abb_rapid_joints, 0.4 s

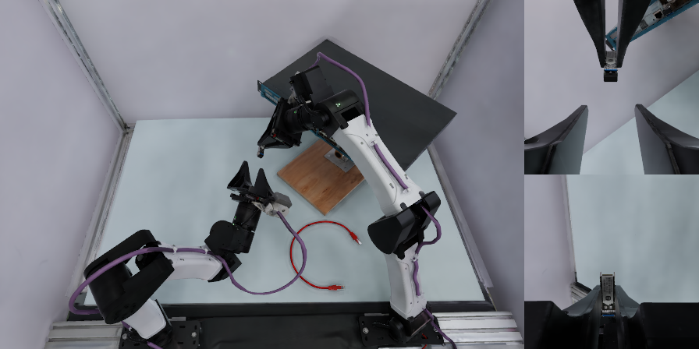R joints 30 122 140 -65 -19 48, 397 23 312, 41 61 -68, -1 -74 -67, 12. L joints -53 94 33 86 -30 58, 332 53 280, 88 -32 36, 0 -76 -65, 45. Camera -124 20 925, 56 2 -83, -2 -100 -3
T_ROB_R: MoveAbsJ [30.3,121.8,140.1,-64.7,-18.7,48.2], vmax, fine, tool0;
T_ROB_R: g_MoveTo 12.4;
T_ROB_L: MoveAbsJ [-53.4,94.4,33.2,85.7,-30.4,57.8], vmax, fine, tool0;
T_ROB_L: g_MoveTo 45.0;

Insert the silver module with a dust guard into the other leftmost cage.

T_ROB_R: MoveAbsJ [30.4,122.3,140.6,-65.3,-18.3,48.2], vmax, fine, tool0;
T_ROB_R: g_MoveTo 0.0;
T_ROB_L: MoveAbsJ [-51.0,96.3,42.0,77.5,-28.2,57.1], vmax, fine, tool0;
T_ROB_L: g_MoveTo 45.8;
